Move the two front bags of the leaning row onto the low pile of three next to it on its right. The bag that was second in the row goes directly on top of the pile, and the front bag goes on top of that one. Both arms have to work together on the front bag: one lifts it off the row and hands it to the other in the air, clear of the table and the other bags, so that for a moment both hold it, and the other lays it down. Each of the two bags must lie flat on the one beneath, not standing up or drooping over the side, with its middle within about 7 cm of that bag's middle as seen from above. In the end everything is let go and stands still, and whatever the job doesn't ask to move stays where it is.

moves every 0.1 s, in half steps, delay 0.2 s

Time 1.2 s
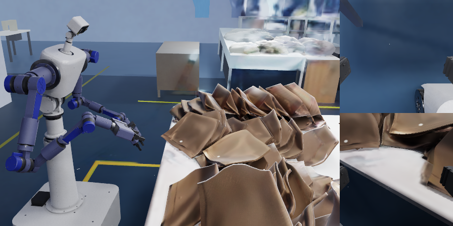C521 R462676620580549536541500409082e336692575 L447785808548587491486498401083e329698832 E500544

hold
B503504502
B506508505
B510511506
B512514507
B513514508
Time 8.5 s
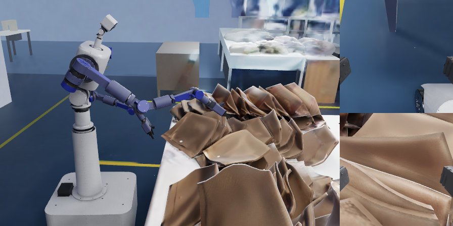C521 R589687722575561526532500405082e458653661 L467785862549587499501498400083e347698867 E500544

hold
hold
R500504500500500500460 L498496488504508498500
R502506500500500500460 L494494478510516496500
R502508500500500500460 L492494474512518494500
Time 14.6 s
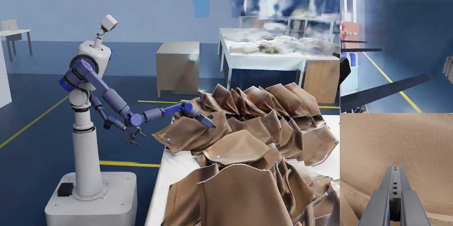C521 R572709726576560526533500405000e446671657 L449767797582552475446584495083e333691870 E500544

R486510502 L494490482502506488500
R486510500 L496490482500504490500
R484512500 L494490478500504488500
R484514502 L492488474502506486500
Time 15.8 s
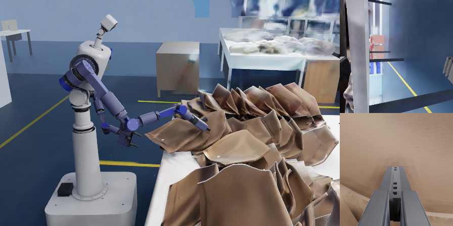C521 R564714727576560526533500405000e440677654 L445760784590528467470595500083e344695873 E500544

R488510500 L496490480500504488500
R488510502 L496490482500504490500
R484512502 L494488478500504488500
R482514502 L494488474500504486500
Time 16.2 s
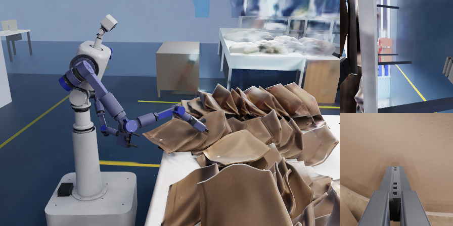C521 R561716727576560526533500405000e438678654 L444758780591520465479598501083e347696871 E500544

R486510500 L496490480500504488500
R488510500 L494490480500504488500
R486512500 L492488476500504488500
R482512502 L492486474500506486500
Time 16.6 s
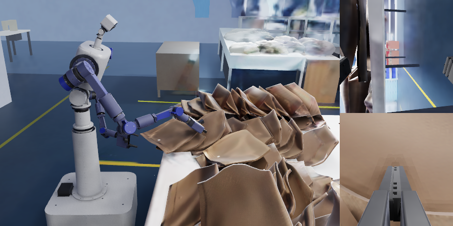C521 R559718728576560526533500405000e436680653 L442756775592512462488599501083e350697869 E500544

R486510500 L496490480500504490500
R496494498 L496488482500504488500
R502480500 L494482480500506484500
R504474500 L494480480500506482500
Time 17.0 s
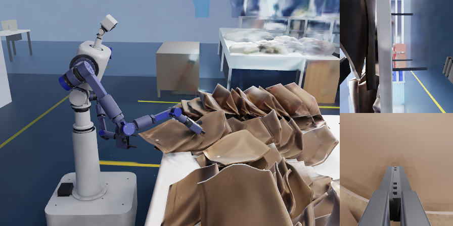C521 R556720728575560526533500406000e434681653 L441754771591504459497600502083e353698866 E500544

R504482498 L498488488500504490500
R504482498 L498484492500504490493
R504476500 L498478492500504484493
R504472500 L498474490500506482495
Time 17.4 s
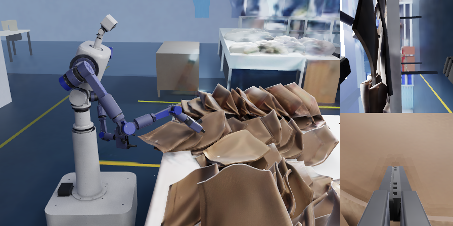C521 R556717728575561526533500405000e435680652 L440750767590495456507600502082e356699864 E500544

R504482498 L500482494500504490500
R504484500 L500482498500504490491
R504478500 L500474498500506484492
R504474500 L500470500500506482495
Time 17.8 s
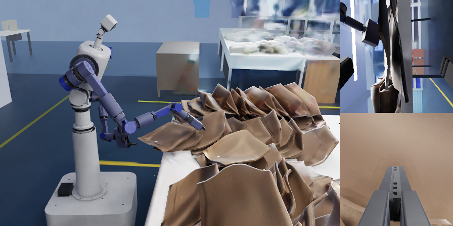C521 R557712728575561526533500405000e437679652 L439746766587486453517599501075e359700864 E500544

R504480500 L500478500500504486500
R502488498 L500492500500502494500
R502492498
R502492498
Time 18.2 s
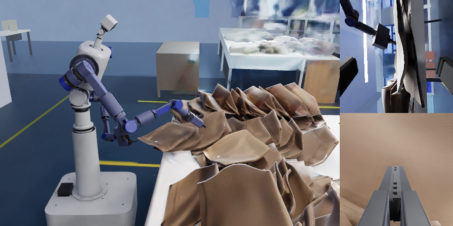C521 R557708728575561526533500405000e438678652 L439741765584477450527596500070e362700865 E500544

R500494500
R500494500
R502494500
R502494500
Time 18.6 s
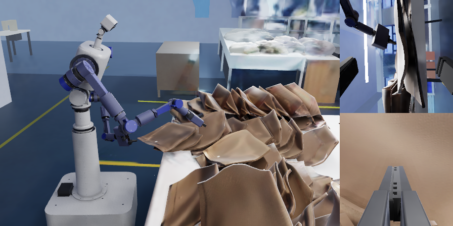C521 R557707727575561526533500405000e438678652 L439741765583477450527596500070e362700864 E500544

R500496500
R500496500
R502494500
R502494498
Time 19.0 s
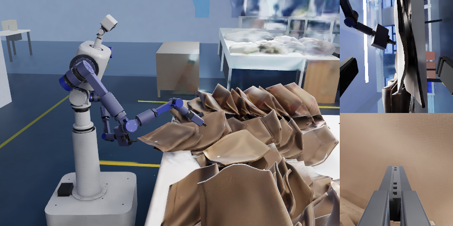C521 R558706727575561526532500405000e439677652 L439741765583477450527596500069e362700865 E500544

R500496498
R500496500
R502494500
R502494500
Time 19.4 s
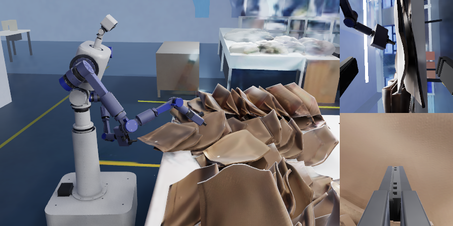C521 R558705727575561526533500405000e439677652 L439741765583477450527596500069e362700865 E500544

R500496500
hold
hold
hold
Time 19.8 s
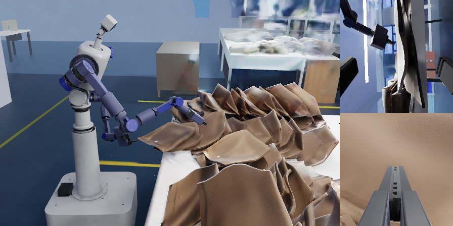C521 R558704727575561526532500405000e439677651 L439741765583477450527596500069e362700865 E500544

hold
R500500488e496504490
R500506456498504494500e484510470
R498512412494508488500e468520442
R491516374490510486500e450526416
R481512346488510482500e435524394
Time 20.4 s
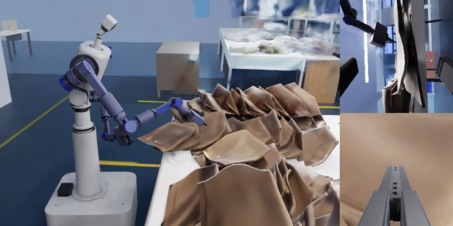C521 R558704721577559524531498405000e437678646 L439741765583477450527596500069e362700865 E500544

R465504330482508478500e419518375
R445492330478504474500e405506363
R425478343474498472500e395490357
R407466367472492474500e393470359
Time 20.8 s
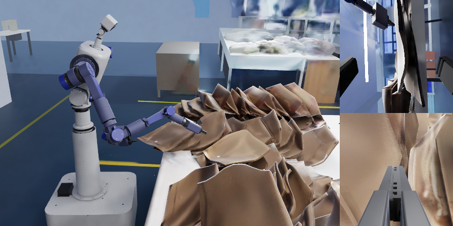C521 R553704690586549514524484404000e423682625 L439741766584477450527596500069e362700865 E500544

R393456401470486476500e397448363
R382450441470478478500e405430373
R376450477472470480500e415416387
R374454505474466484500e429408401
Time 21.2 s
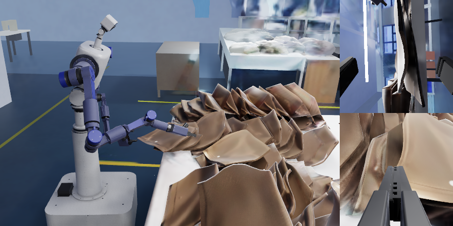C521 R536697668593535512525464410000e404677599 L439741766584477450527596500069e362700865 E500544

R374464527476466490500e447406420
R382472539480468494500e462412438
R398478541486470496500e476422454
R422486535490476498500e484440468
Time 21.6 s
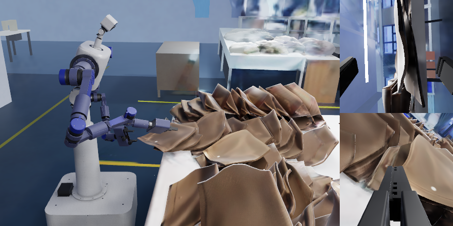C521 R507686669591527530540443428000e389657577 L439741766583477450527596500069e362700865 E500544

R452494520494486500500e492464482
R482498508e498486494
R496500502
hold
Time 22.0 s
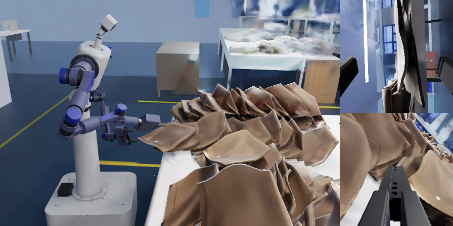C521 R493683675587528541549439438000e385646571 L439741766583477450527596500069e362700864 E500544

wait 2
R496504502496500496514 L506500490498498500500
R492510504492500492507 L510502480496496498500
R490512504492498492500 L512502474496494496500
R492508504496498494500 L510502476496496498500
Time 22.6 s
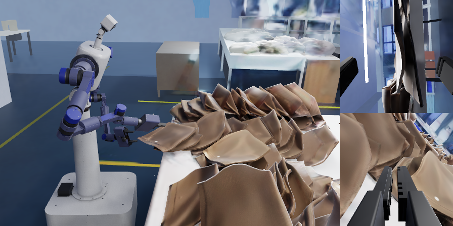C521 R492684675587527541548436440006e385647571 L440742765584477451527596500069e363700863 E500544

R492508504494498492500 L512500476496496498500
R490512504492498490500 L516498478
R488512504492500490500 L518496474496496498500
R492508504494500494500 L512498484
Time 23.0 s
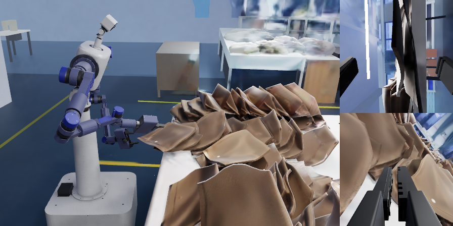C521 R490686676588523541545431443005e381651573 L442742760585474454529596499069e365701854 E500544

R492510504494498494508 L514496484
R490510506492498492508 L518496484
R486514506492498492500 L522494482498498498500
R486512506492498490505 L524492484
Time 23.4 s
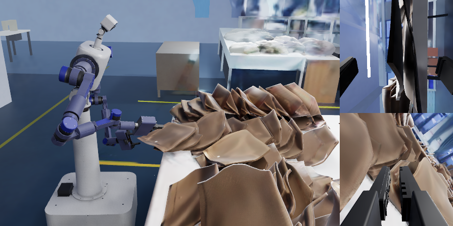C521 R488687677589520541541425448010e377655575 L445742756585473456530595498069e368701848 E500544

R488514504492498488505 L524490484
R490512504492500490500 L522492488
R486514506490500490500 L522492488
R484516508488498486500 L524492488
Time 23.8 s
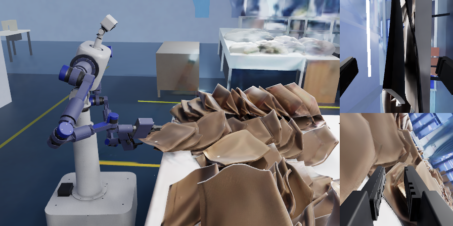C521 R486690678590516541536420453016e371660578 L449741754585471457530595497069e371700844 E500544

R488512506492498492500 L516494492
R488512504492498492508e474516518 L514494494
R486516506490498486509 L516494492
R482520508488498486508 L518494490
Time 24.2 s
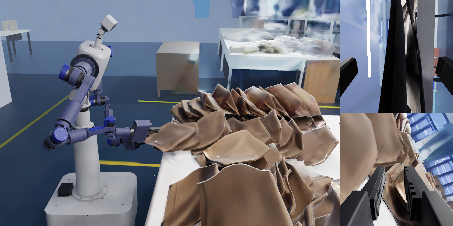C521 R483692680590511541529414459019e362667584 L454739751585471456530595497069e373700843 E500544

R482520508486498486505e434536555 L518494490
R482518508486498486506 L510496494500500500460
R482520506488498486505 L504498498500500500460
R482518506486498484507e482508522 L500500500500500500460
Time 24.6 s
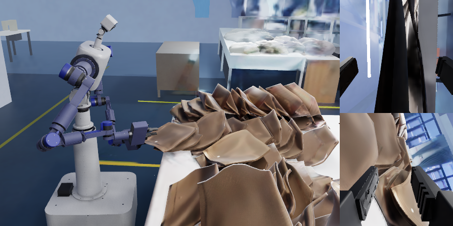C521 R480696682590505542520407468030e351673593 L457738749585471456530595497063e375700842 E500544

R480520510484498482505 L500500500500500500461
R482516510486498484506 L500500500500500500468
R482516510486496484505 L500500500500500500469
R482518510486496484507 L500498500500500500470
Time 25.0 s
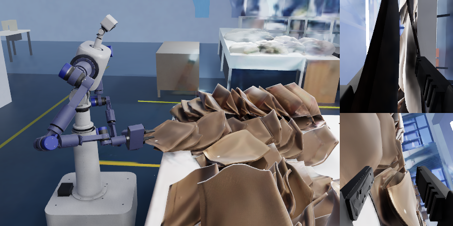C521 R476700683590499543510403477038e347675597 L457738749585472456530595497032e375700842 E500544

R484516510484498484505 L500500500500500500470
R484516508486498486506
R484518508488496486500
R482518510488496484506 L500488502
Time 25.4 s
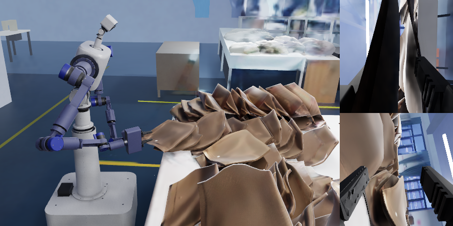C521 R472704684589493545499401487047e351674595 L457738749585472456530595497031e375700842 E500544

R482516510486498484505 L498478504500500496490
R482518508486498486507 L496478504
R482518508488498486505 L496480504500500496490
R484516510488498484506 L496476504
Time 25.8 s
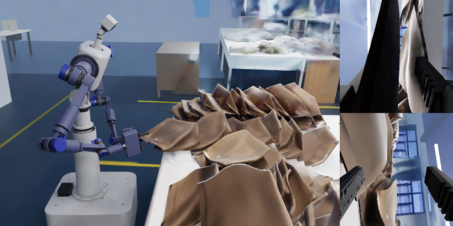C521 R468708686587488548488401497055e353675595 L457735749585470456531595497031e375700844 E500544

R484516510486498484505 L498474504500500496490
R486516508488498486507 L498474504
R488512506490498490505 L500476506
R488510506492498490500 L500480506500500498490
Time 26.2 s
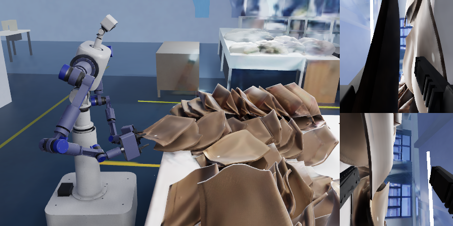C521 R465711687585483550478403505063e354677597 L457730750584468456534594497031e374701847 E500544

R494506504496498494500 L498490504
R498498502 L500490502
R500494500 L500484502
R500494500 L500484504
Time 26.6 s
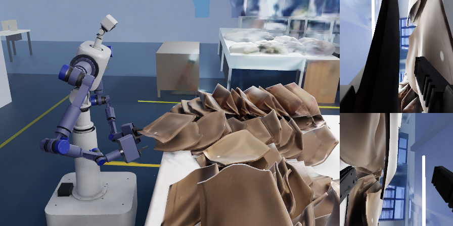C521 R463713688583481552472405510067e355678598 L457726750584467456535594497031e373701851 E500544

R500494500 L500486504
R500494500 L500488504
L500490502
L500494502
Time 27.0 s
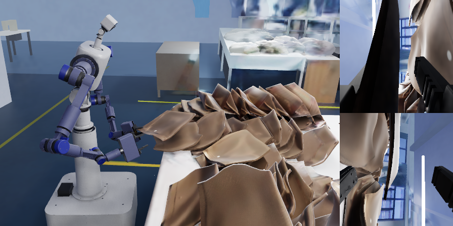C521 R463712689583480552472405510067e355677597 L456723751584467456535594497031e372701853 E500544

R500496500 L500494502
R500496500 L500492502
R500496500 L500492502
L500494502
